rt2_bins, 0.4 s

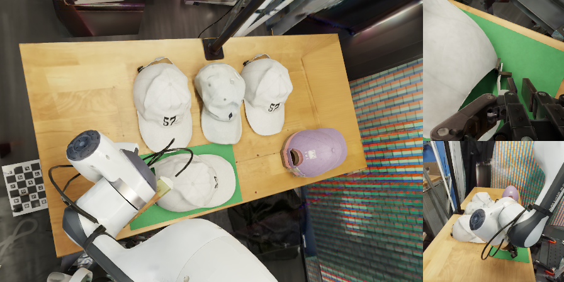R 343 154 42, -28 -50 -82, -75 65 -14, 11. Camera 383 292 886, 19 -35 -92, 15 -91 38

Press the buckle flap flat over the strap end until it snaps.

0 127 129 128 127 127 129 222
